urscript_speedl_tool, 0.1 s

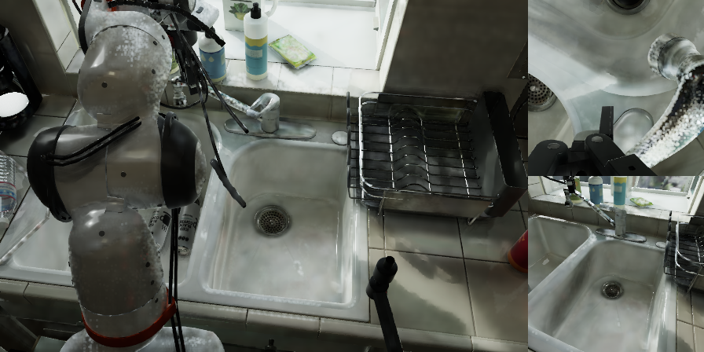R -176 729 842, 3 100 -3, -39 4 92, 66. Camera 919, 0 79 61, 100 0 0

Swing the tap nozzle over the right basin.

speedl(in_tool([0.001, -0.001, 0.027, 0.00, 0.00, 0.00]), a=5)
rq_move(64)
